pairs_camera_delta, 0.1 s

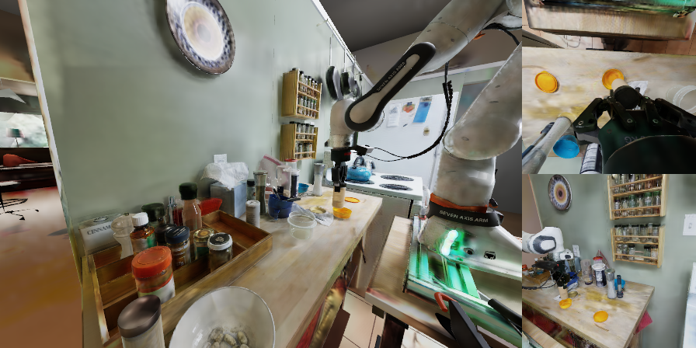R 329 60 693, 3 99 14, -66 13 -74, 49. Camera 316, 1 -98 -19

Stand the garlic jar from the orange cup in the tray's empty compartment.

position x=-31 y=-18 z=-36 rotation rx=+0.0 ry=+0.6 rz=-0.4 grip=-40
